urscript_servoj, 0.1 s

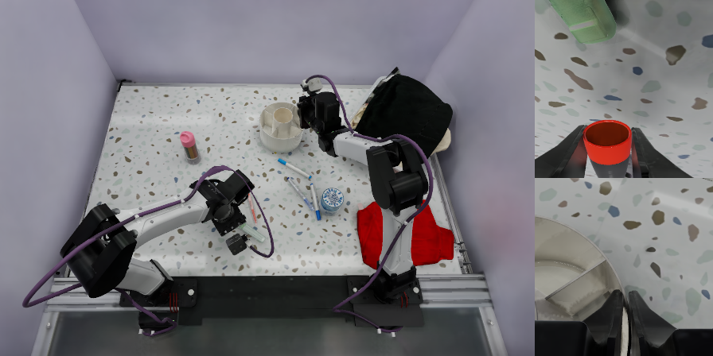R joints 21 122 77 24 0 -1, 555 -99 96, 88 32 -36, 35 -94 2, 6. L joints -46 82 46 -42 -8 104, 233 144 57, 25 -6 -97, -49 86 -18, 26. Camera -149 42 945, 47 -3 -88, -1 -100 3
servoj([0.3593, 2.1246, 1.3516, 0.4157, 0.0009, -0.0221]) # right
rq_move(238) # right
servoj([-0.8046, 1.4319, 0.8108, -0.7336, -0.1433, 1.8164]) # left
rq_move(180) # left

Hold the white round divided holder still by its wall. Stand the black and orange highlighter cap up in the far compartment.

servoj([0.3073, 2.1946, 1.4665, 0.3615, -0.2779, -0.1292]) # right
rq_move(255) # right
servoj([-0.7368, 1.4862, 0.9897, -0.6208, -0.1094, 1.5109]) # left
rq_move(255) # left
